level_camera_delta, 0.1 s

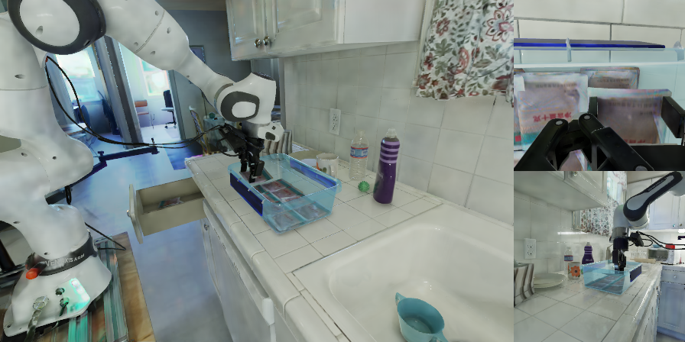R -58 353 814, -22 96 18, -44 -26 86, 64. Camera 438, -3 38 92, 100 7 0

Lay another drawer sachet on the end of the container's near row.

R494524496499501497490
